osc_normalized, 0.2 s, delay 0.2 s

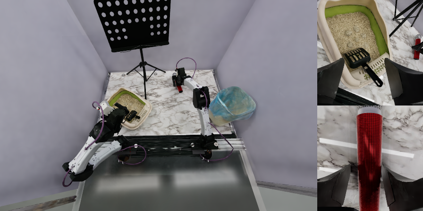R 588 -155 18, 62 15 -77, 23 -97 -1, 64. L 186 290 256, 87 25 -43, 45 -78 44, 84. Camera -156 27 961, 47 1 -88, -2 -100 -2

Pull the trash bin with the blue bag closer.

[0.001, 0.002, 0.003, 0.000, 0.000, 0.000, -0.55, 0.000, 0.000, 0.000, 0.000, 0.000, 0.000, -1.00]
